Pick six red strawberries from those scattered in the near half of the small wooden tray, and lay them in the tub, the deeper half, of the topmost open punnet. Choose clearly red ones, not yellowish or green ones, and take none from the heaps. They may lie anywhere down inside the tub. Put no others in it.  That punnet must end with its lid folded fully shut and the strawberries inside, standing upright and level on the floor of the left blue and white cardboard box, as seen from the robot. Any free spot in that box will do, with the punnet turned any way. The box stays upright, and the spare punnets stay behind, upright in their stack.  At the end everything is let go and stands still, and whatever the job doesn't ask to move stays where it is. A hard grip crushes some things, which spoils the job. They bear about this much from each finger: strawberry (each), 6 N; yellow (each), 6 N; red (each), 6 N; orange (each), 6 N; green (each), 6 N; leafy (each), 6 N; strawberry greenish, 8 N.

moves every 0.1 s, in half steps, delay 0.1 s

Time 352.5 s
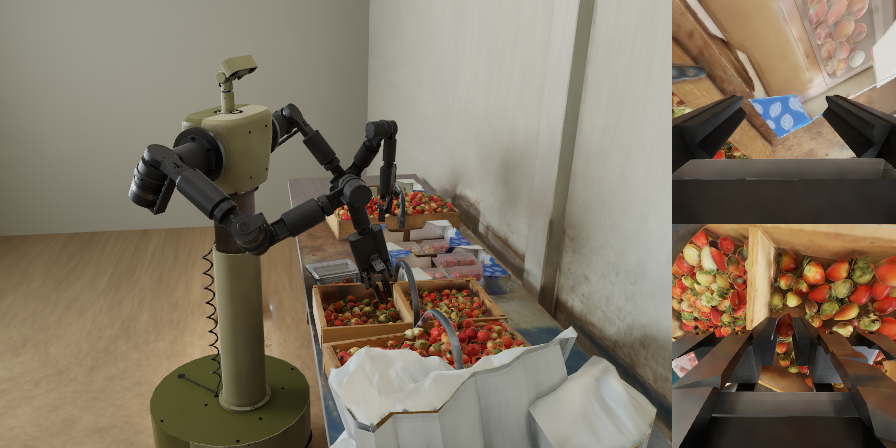C520 R539691625527596510410529467016e456634590 L551687775496600501466499406079e520653806

hold
R491492527499500503500
R481484552
R472480580497500503500
R463480598498500505500
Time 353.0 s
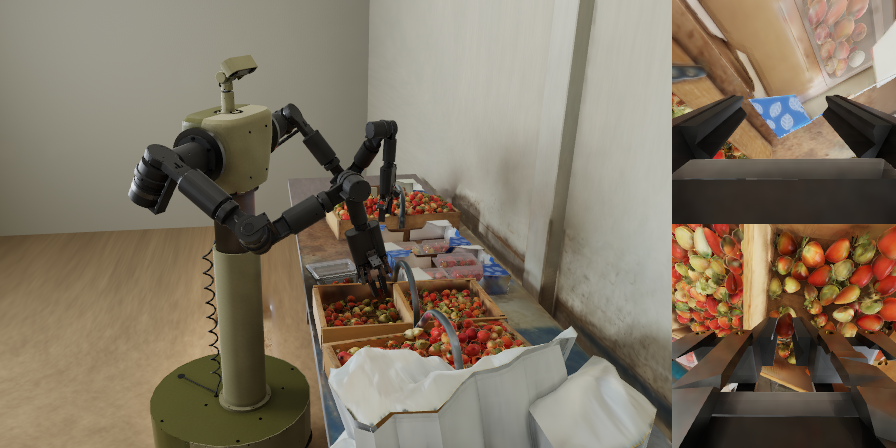C520 R536689633526596509409527467016e457634594 L551687775496600501466499406079e520653806

R461488608498498505500
R461498608496498506500
R461502608496498508500
R461500608498498505500
R461504608498498505500
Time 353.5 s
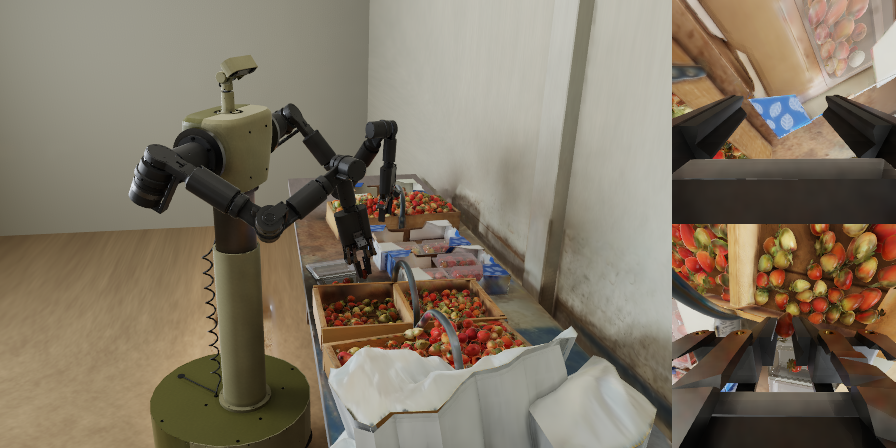C520 R526687661521598506408521466016e462633611 L551687775496600501466499406079e520653806

R461510608496498508500
R476538581
R492566554
R502572523
R508564510
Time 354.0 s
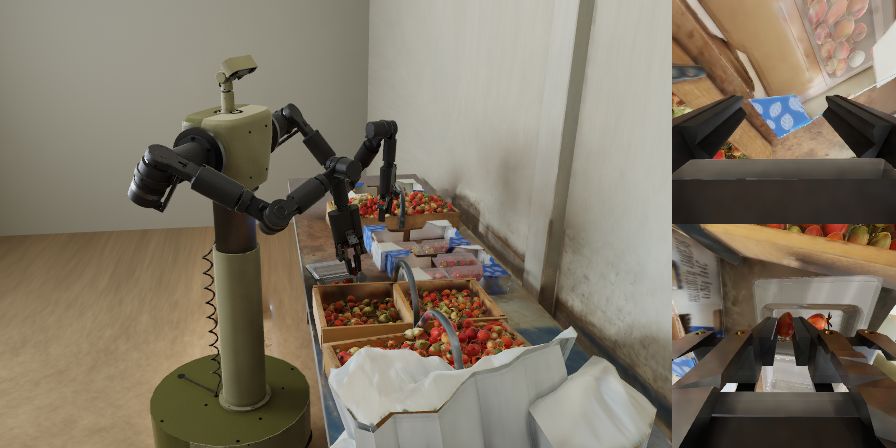C520 R520699681517598504408517465016e462635627 L551687775496600501466499406079e520653806

R505538502500500500509
R501514502500500500509
R501504502500500500507
hold
hold
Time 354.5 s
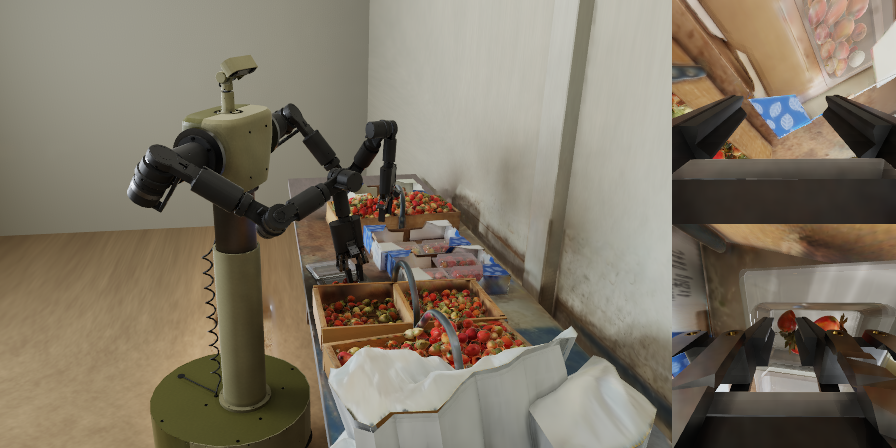C520 R521704681517598504408517465023e460637628 L551687775496600501466499406079e520653806

hold
R496472499
R490446497
R493426475500498500516
R494418453497496499516
R506452417493494498511
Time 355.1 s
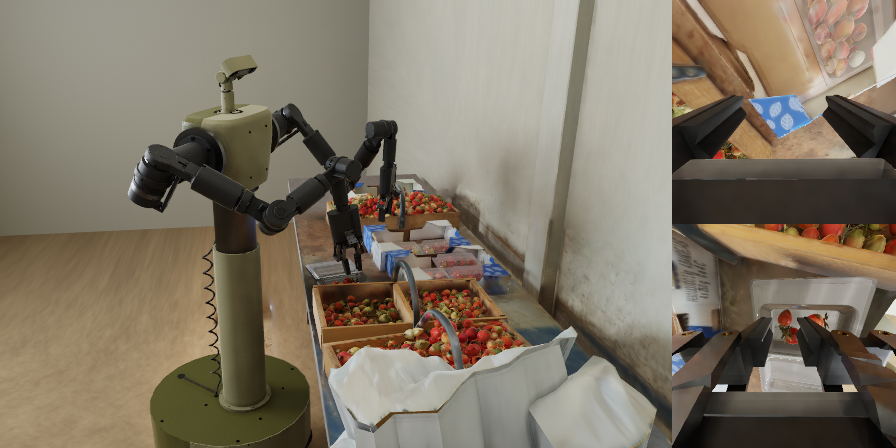C520 R519690676517599503408517464036e462634622 L551687775496600501466499406079e520653806

R517488394490490497500
R520504380490490497500
R519506382492490496500
R518506387492490496500
R520506384491490499500
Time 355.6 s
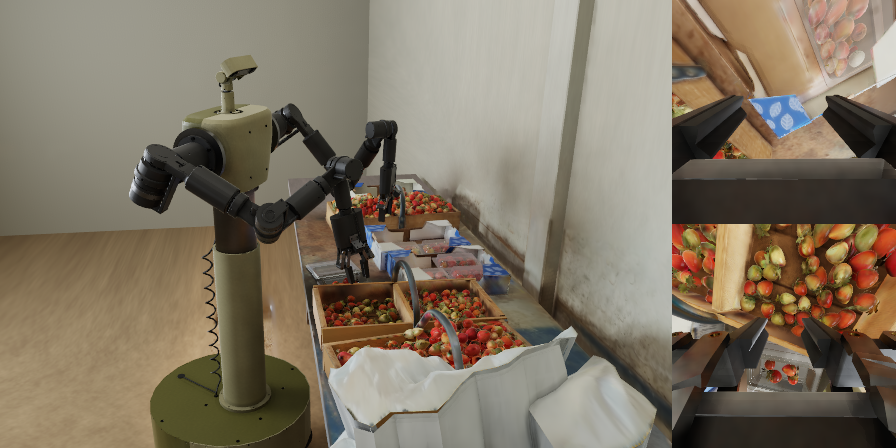C520 R524690646519598497414516452037e461633604 L551687775496600501466499406079e520653806

R519506382491490499500
R520504384492490496500
R522518390492490496500
R523532398492492496500
R519548442
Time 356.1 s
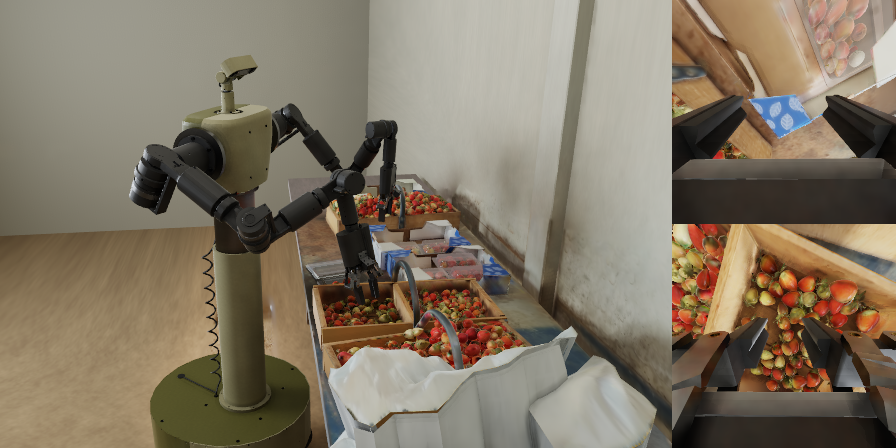C520 R529692620522597492419514443037e456632589 L551687775496600501466499406079e520653806

R515562477
R509546495
R506526498
R503510501
hold
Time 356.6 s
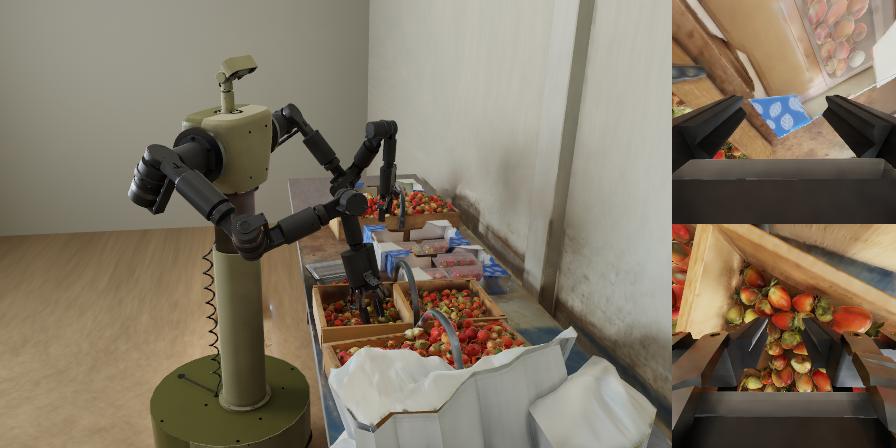C520 R532703614523597491420514442037e453636587 L551687775496600501466499406079e520653806

hold
hold
R502510499500500500488
R504518499498498501488
R504520499498498501492
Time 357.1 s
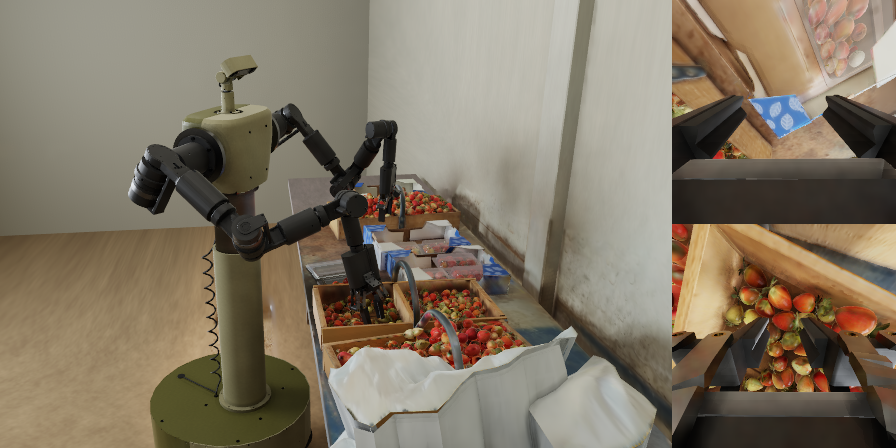C520 R532705614523597491420513442023e453636587 L551687775496600501466499406079e520653806

R506520498
R506520498
R504520499
R502512499500500500512
R500504500500500500512
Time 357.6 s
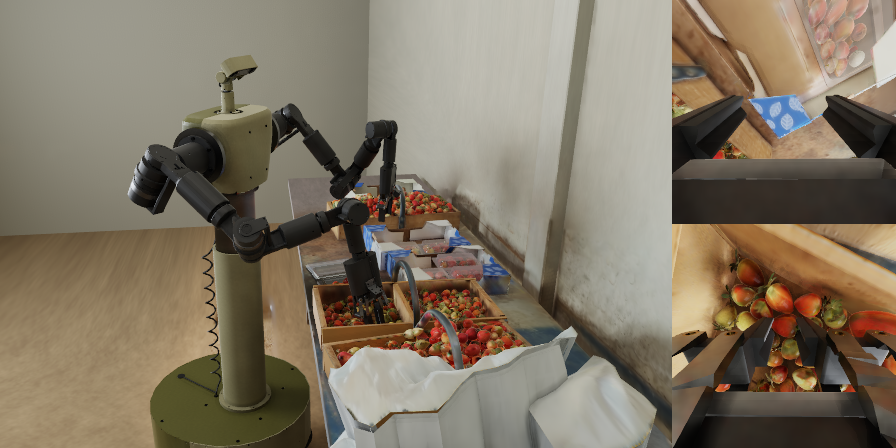C520 R533709614523597491420513441027e453637588 L551687775496600501466499406079e520653806

R501500502501500502509
R498500501
hold
hold
hold
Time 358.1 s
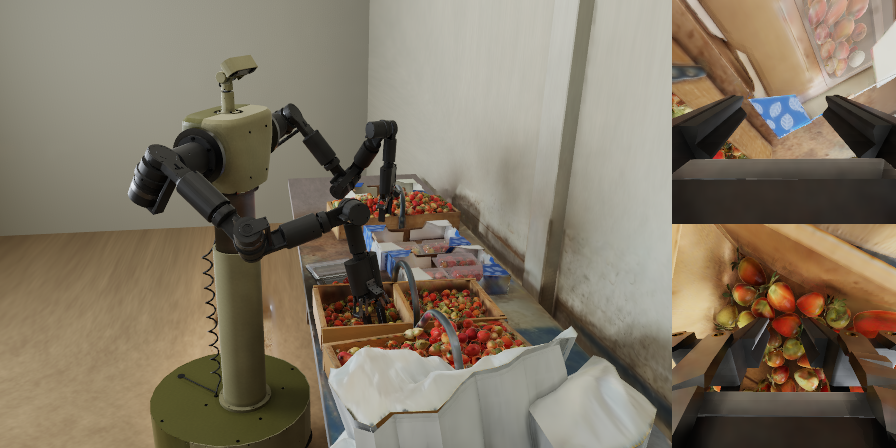C520 R534709614523597491420513441034e453638589 L551687775496600501466499406079e520653806

R502510499500500500496
R504518499
R502512499500500500491
R499506498500500500494
hold
hold
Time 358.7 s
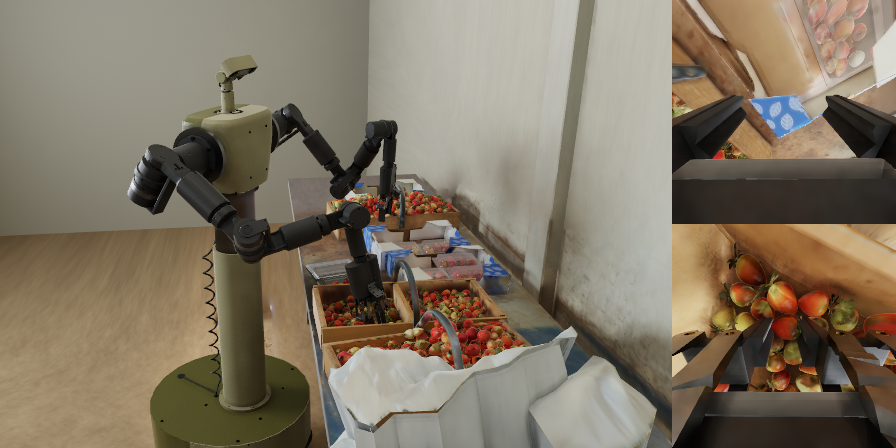C520 R535711614523597492420514441025e453638589 L551687775496600501466499406079e520653806

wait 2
R496484501
R492470503
R485438505
R479410508
R483414506
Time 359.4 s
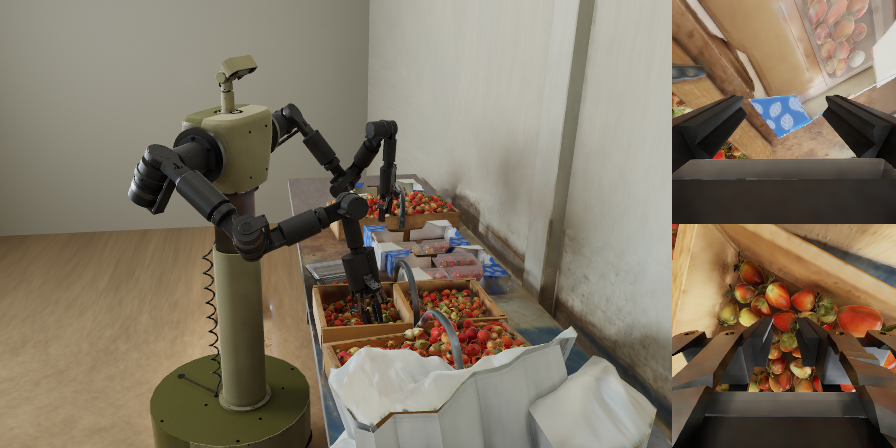C520 R531703615522597491420513441025e453636587 L551687775496600501466499406079e520653806

R487430505
R494462502
R501490502
hold
hold
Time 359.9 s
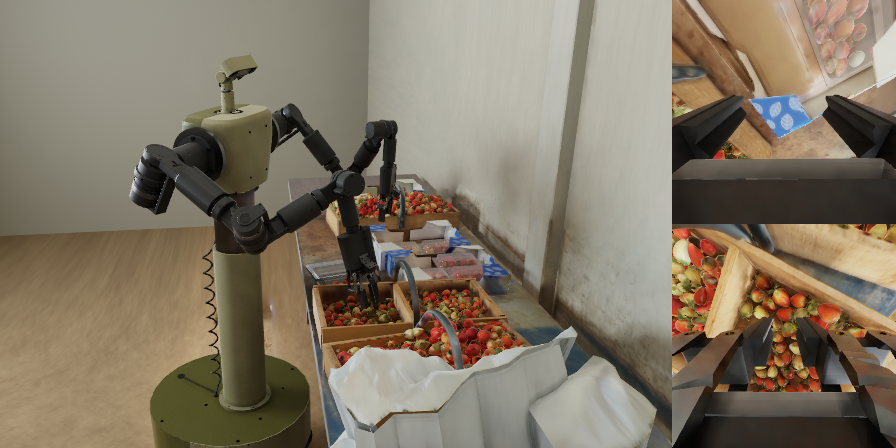C520 R529691615523597491420513441025e456630586 L551687775496600501466499406079e520653806

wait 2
R506512504491476505530
R511526507484452510530
R515534512481442513522
R515536512479440514505
R515534512479442512500
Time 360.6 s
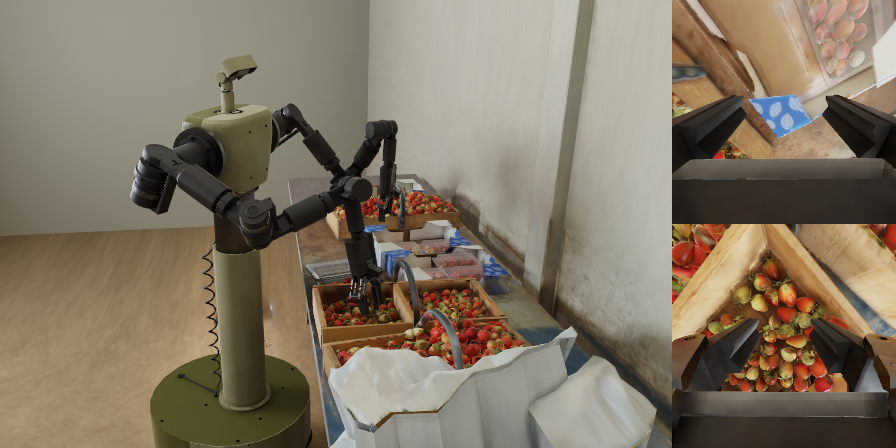C520 R531698618517598486451496413054e458628590 L551687775496600501466499406079e520653806

R514530510481446511500
R510526505489470506500
R506522500498494501500
R503514497
R500504500
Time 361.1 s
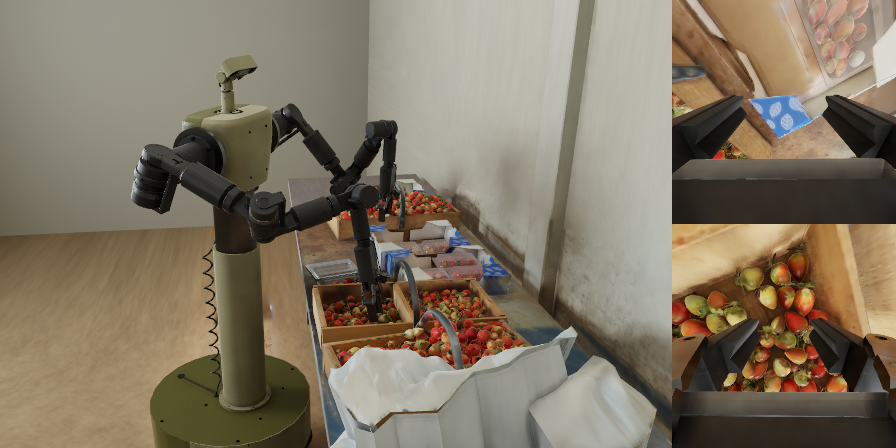C520 R533704618517597482473487405054e461627595 L551687775496600501466499406079e520653806

hold
hold
R503514497
R504526494
R502528495
R502528495
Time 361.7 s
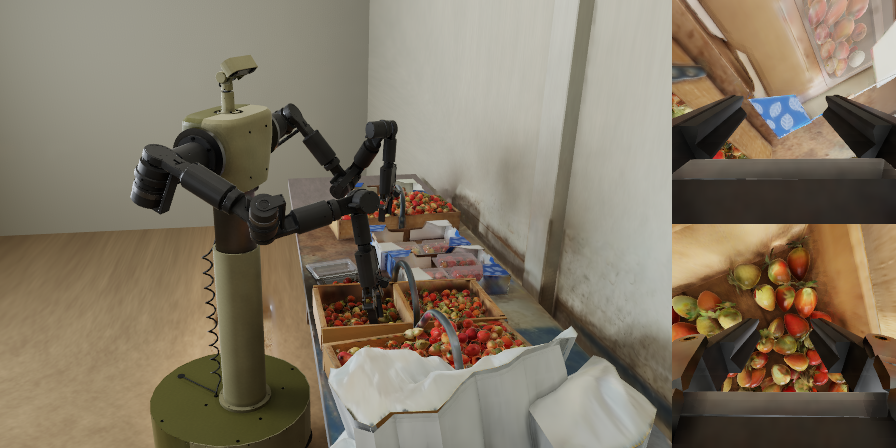C520 R534708617517597482473487405054e460629596 L551687775496600501466499406079e520653806

R502526495
R502522495
R503512503507500502500
R504504511513500502500
R505502513515504501500
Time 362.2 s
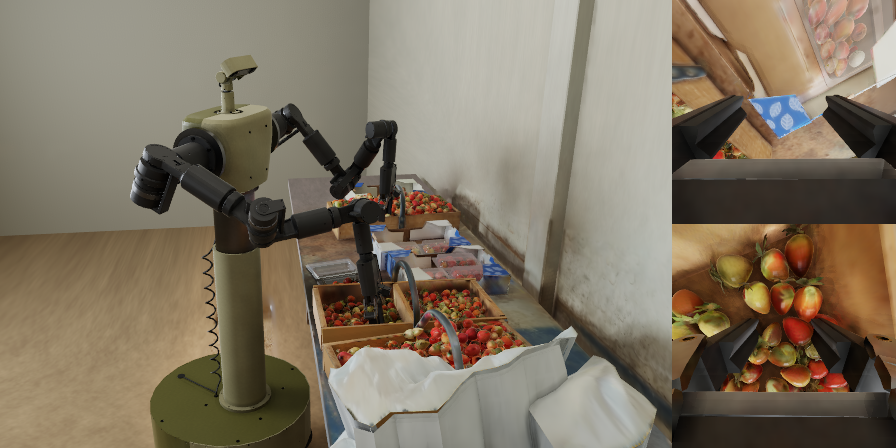C520 R535712616516597484473489404055e460630596 L551687775496600501466499406079e520653806

R505502515515504501500
R508500516514504503500
R509500518514504503500
R506486517509502501500
R502476512
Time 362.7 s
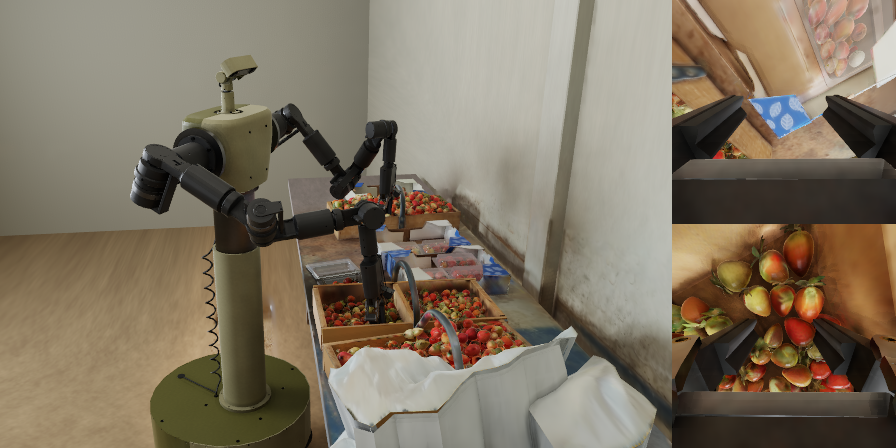C520 R535712617512599493470498405058e460629595 L551687775496600501466499406079e520653806

R496470508
R494468500
R494476494500490500478
R494486489502476499477
R493490486502474499485
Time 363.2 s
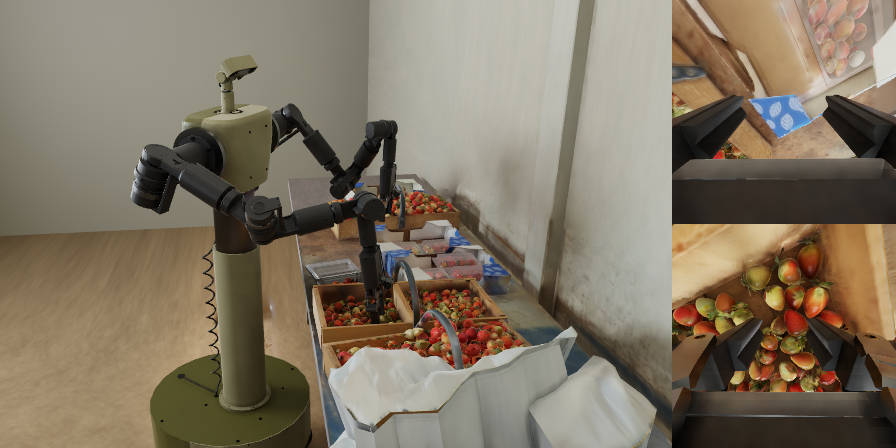C520 R535706619513599497476500403039e460628593 L551687775496600501466499406079e520653806

R493490486500474500500
R491492488500474500500
R491490488502474499500
R495494493500484500500
hold
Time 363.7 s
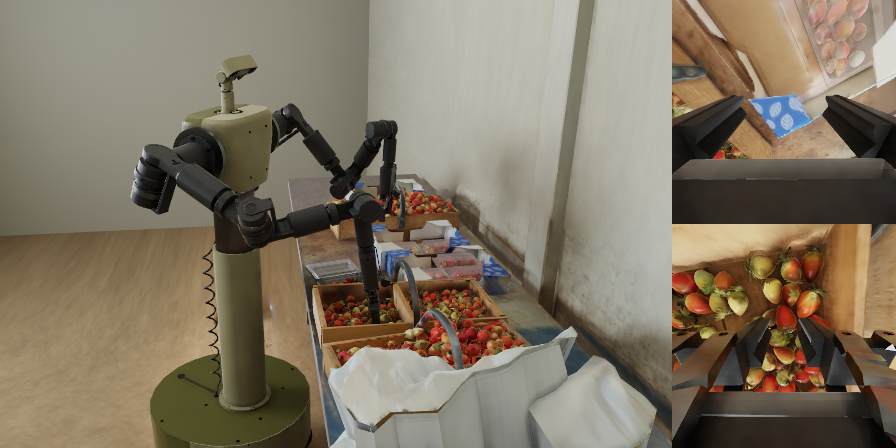C520 R533703616514599501500501400031e457627587 L551687775496600501466499406079e520653806

hold
hold
hold
R496510499494502494491
R492520501484502487491
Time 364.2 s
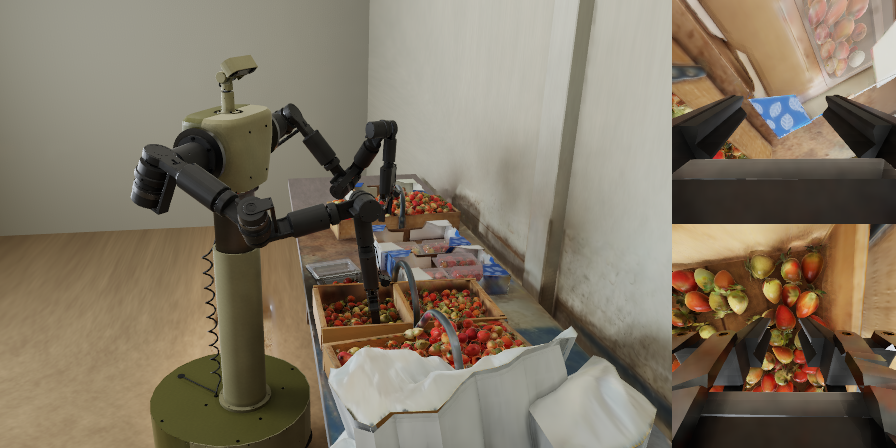C520 R533703616515599500500500400030e457627587 L551687775496600501466499406079e520653806

R496524499485500488493
R502524499490500491500
R506520498496502495500
R504516499
R503510503500500500514
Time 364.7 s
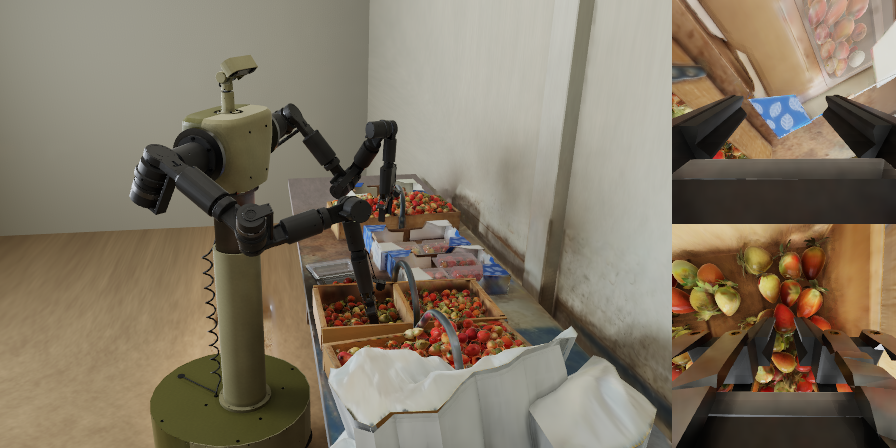C520 R532708616522597492499492400020e454632586 L551687775496600501466499406079e520653806

R502506506500500500514
R503502508500500500510
R503500508
R498494501500500500495
R495488491500500500495
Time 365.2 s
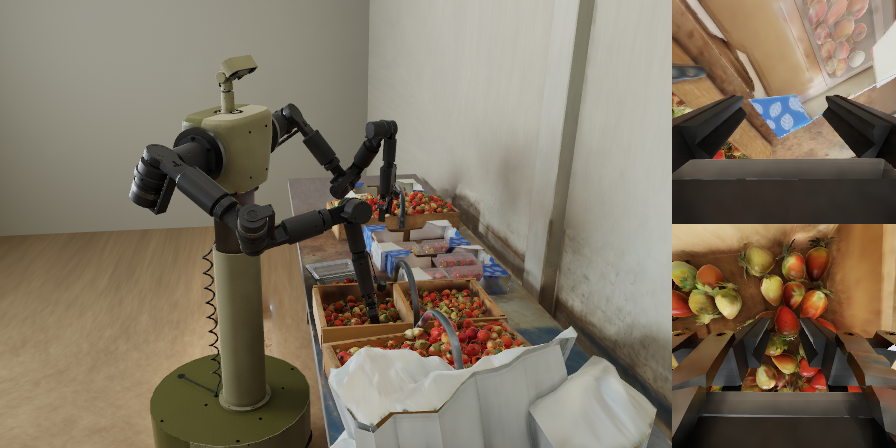C520 R533709617522597491499491400032e455632587 L551687775496600501466499406079e520653806

R496496489
R499506492
R502512495
R504512499
R502512499
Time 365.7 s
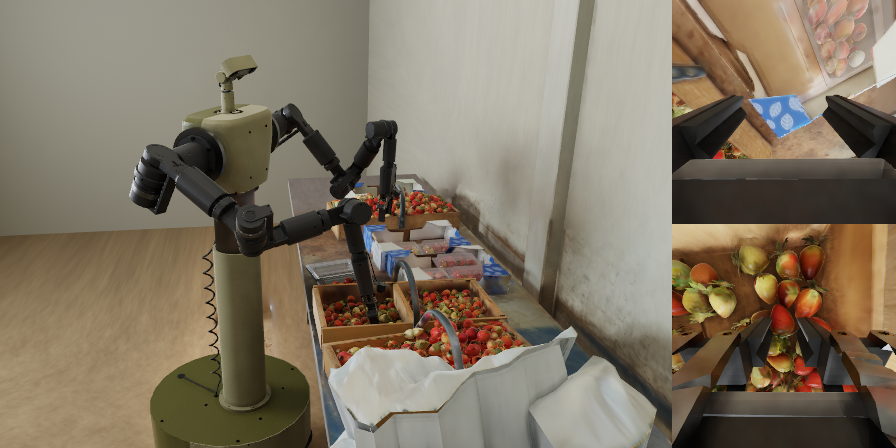C520 R533710616522597491499492400027e454632586 L551687775496600501466499406079e520653806

R503510501
R502506499
hold
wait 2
R504504505499516498508
R507508508501530497508
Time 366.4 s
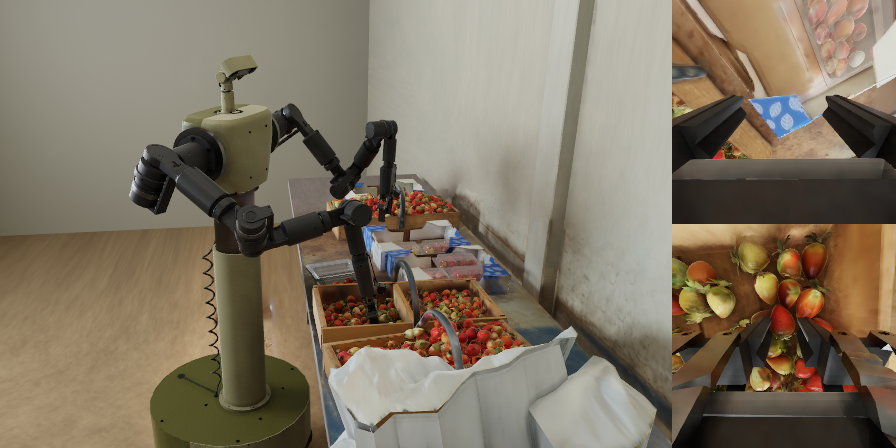C520 R533710616522597490495491401029e454632586 L551687775496600501466499406079e520653806

R511510507501536497513
R514512510503538497509
R500500500500500500506
R500500500500500500500
R496526512504510501500
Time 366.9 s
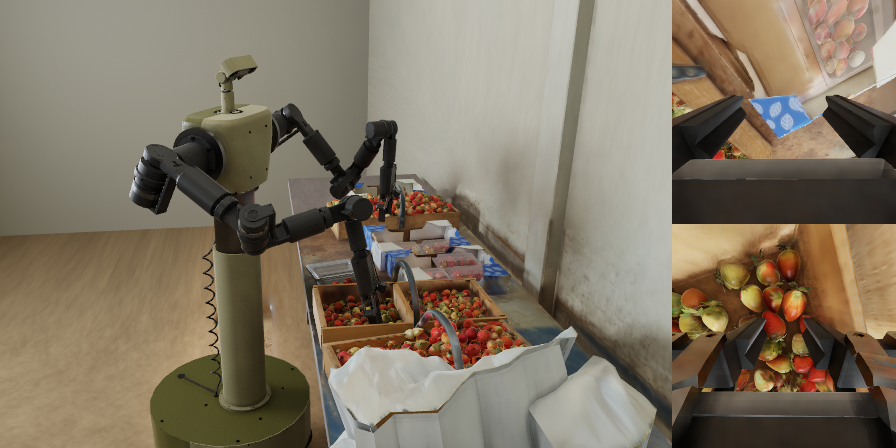C520 R534710614522597486475492403040e455632588 L551687775496600501466499406079e520653806

R491510505
R488500491
R491498493
R494500496
hold
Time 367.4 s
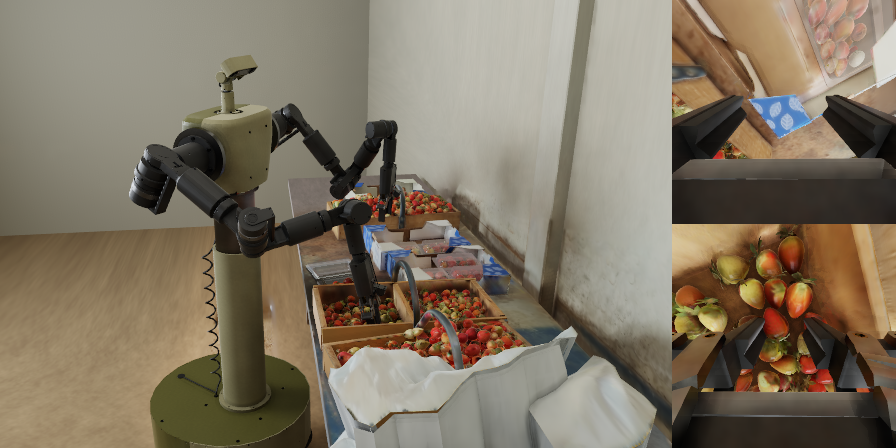C520 R533711615522597487475493403041e455634588 L551687775496600501466499406079e520653806

hold
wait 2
R499490503
R496478506
R494472506
R494472506
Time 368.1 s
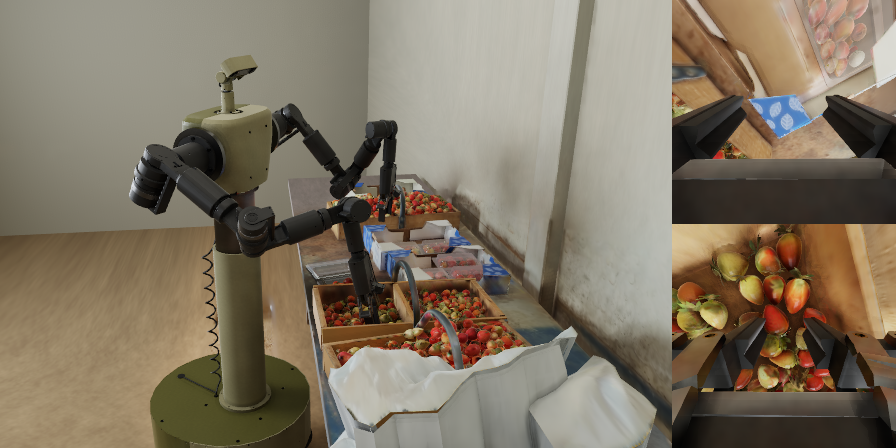C520 R531708615521597487474492404041e455633587 L551687775496600501466499406079e520653806

R498480505501478502492
R501486504501456504492
R503486501501450504494
R503486503499450504500
R503492501501472502500
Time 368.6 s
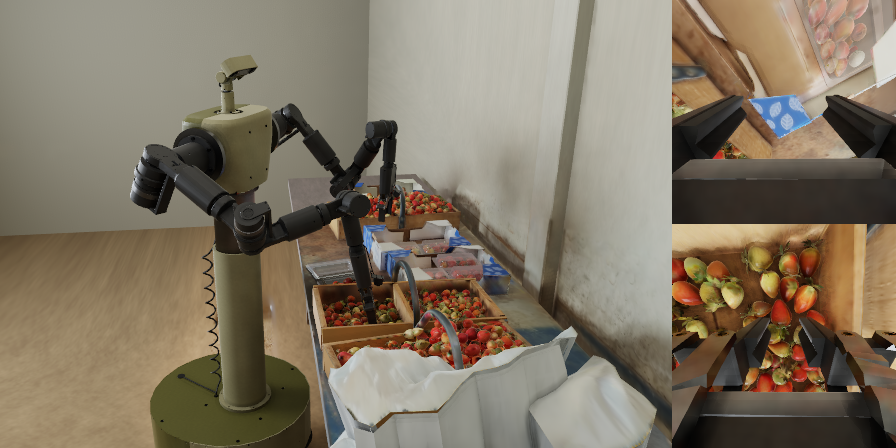C520 R530704616521598494506492401032e454630584 L551687775496600501466499406079e520653806

hold
hold
hold
hold
R510510503498488507496
R517522506498476513500
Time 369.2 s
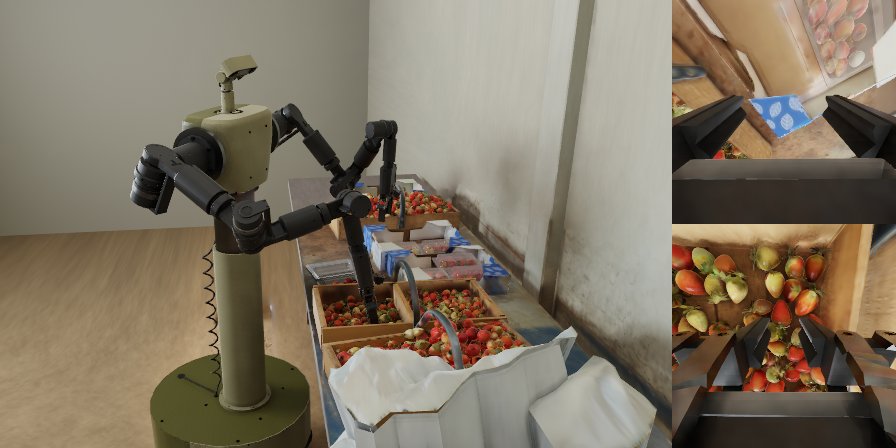C520 R531704616518598496518492402032e455629584 L551687775496600501466499406079e520653806

R514522510502482510500
R506522506502490506500
R503520501
R503516501
R503512501500504500500
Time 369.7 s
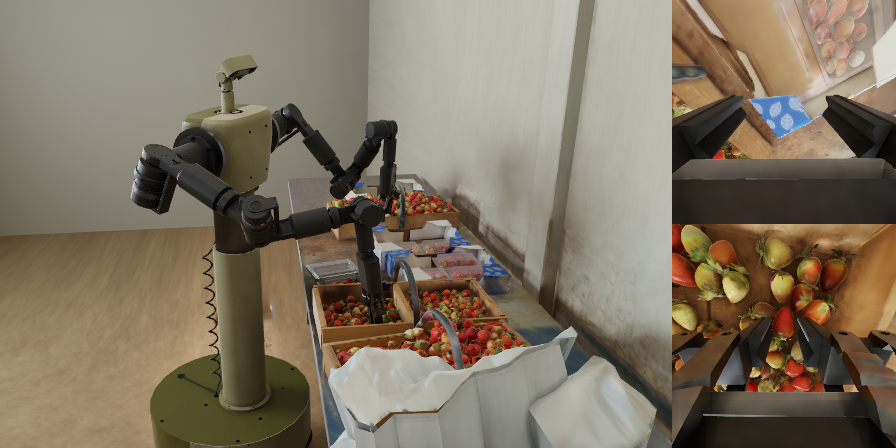C520 R533709617514599498528494404028e458627589 L551687775496600501466499406079e520653806

R504510501500506500500
R504510501500506500500
R504508501500506500500
R504506501
R503506501
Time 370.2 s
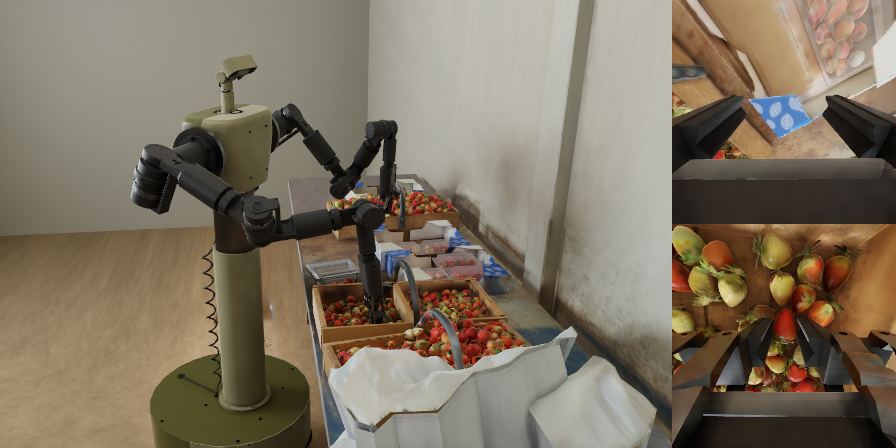C520 R534711617513599498524495403028e459628591 L551687775496600501466499406079e520653806

R503506501
R504506501
R504506501
R503506501
R503506501
R504506501
R504506501
R503506501
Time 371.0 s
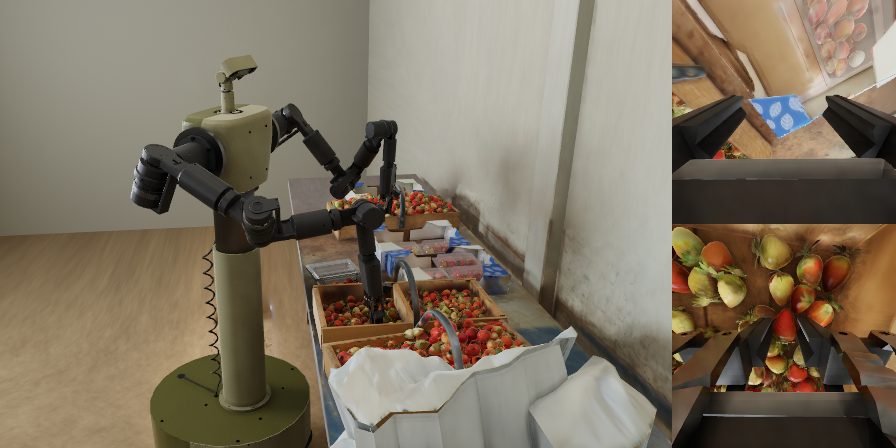C520 R533710617513599497524494403028e459628591 L551687775496600501466499406079e520653806

R500500500500500500500
R500500500
R503504508
R502496506
R503488501
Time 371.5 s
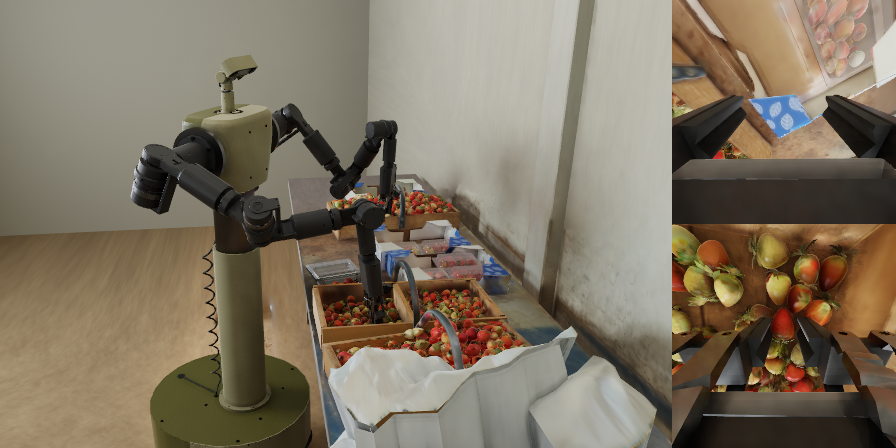C520 R534710617513599496524493403028e459628591 L551687775496600501466499406079e520653806

R503490501
R501496502
hold
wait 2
R499498498502502499494
R497498497502502499494
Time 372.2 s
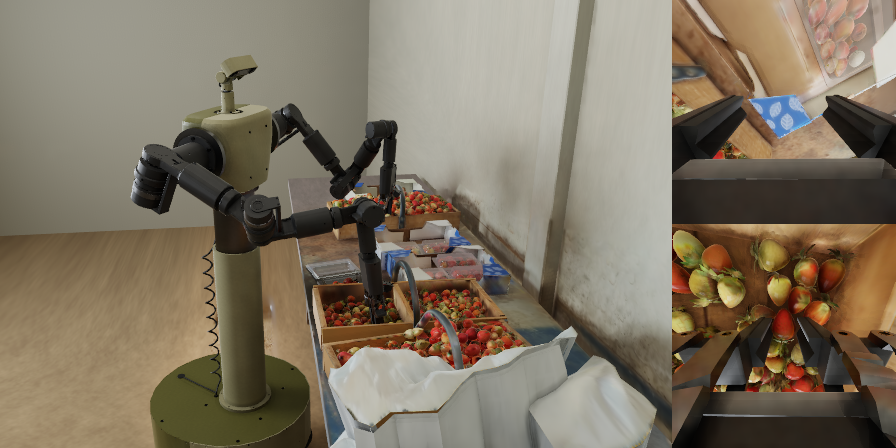C520 R534709617513599497524494403027e459627591 L551687775496600501466499406079e520653806

R499502498
R500506500
R499506498
R500504500
R502502499
